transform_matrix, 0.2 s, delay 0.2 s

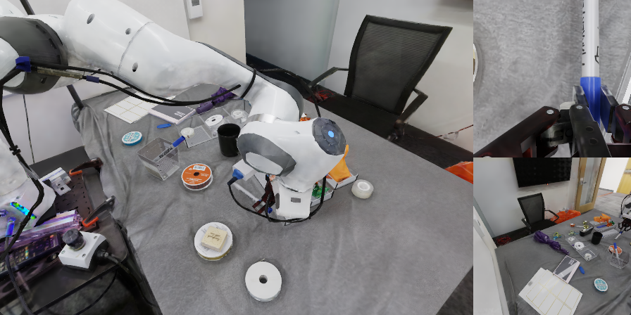R 543 -403 48, -5 40 -91, 99 13 1, 17. Camera 263 -727 615, 39 63 -67, 82 -57 -6
matrix: -0.123 0.991 -0.048 0.543 0.906 0.132 0.402 -0.403 0.405 0.006 -0.914 0.048; gripper: 0.017

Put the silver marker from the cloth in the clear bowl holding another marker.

matrix: -0.120 0.991 -0.057 0.510 0.914 0.132 0.383 -0.354 0.387 -0.006 -0.922 0.164; gripper: 0.000
